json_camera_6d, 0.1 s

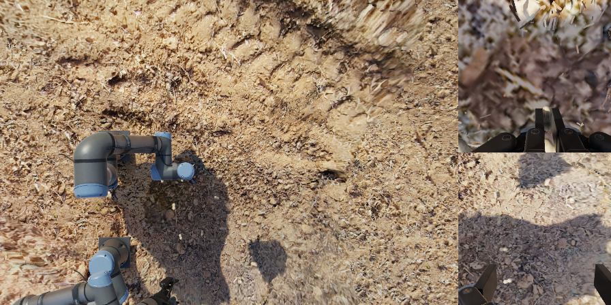R -214 576 1532, 45 -3 89, 1 100 3, 87. L -226 118 1958, -10 11 99, 66 75 -2, 10. Camera 1991, 2 0 -100
{"right": {"position": [-0.214, 0.576, 1.532], "rotation": [0.894, 0.004, -0.447, 0.009, 1.000, 0.027], "gripper": 0.087}, "left": {"position": [-0.226, 0.118, 1.958], "rotation": [0.747, -0.647, 0.152, 0.657, 0.754, -0.018], "gripper": 0.010}}

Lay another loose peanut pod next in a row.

{"right": {"position": [-0.214, 0.576, 1.532], "rotation": [0.894, 0.004, -0.448, 0.009, 1.000, 0.027], "gripper": 0.087}, "left": {"position": [-0.223, 0.118, 1.939], "rotation": [0.746, -0.647, 0.154, 0.657, 0.753, -0.018], "gripper": 0.010}}
